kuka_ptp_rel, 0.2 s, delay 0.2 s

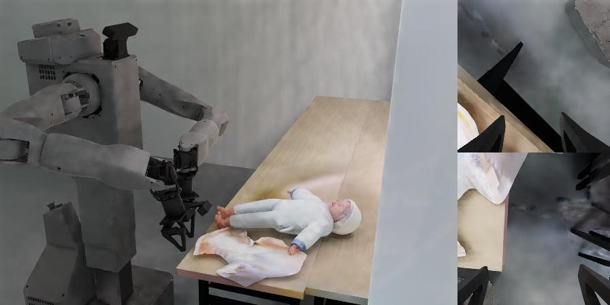R joints -98 -80 112 101 -114 -55 -26, 574 -468 141, 32 4 -95, 10 -100 0, 79. L joints 68 8 -87 -91 -18 42 87, 445 -207 73, -4 -5 -100, -77 64 0, 50. Torso joints -397. Base. Head 0 27. Camera 1114 -1640 881, -31 89 -34, 94 33 0

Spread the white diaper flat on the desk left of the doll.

R: GRIP(78.8)
L: GRIP(49.8)
SET_base({forward 9.3, left -1.6, turn_left 0.00})
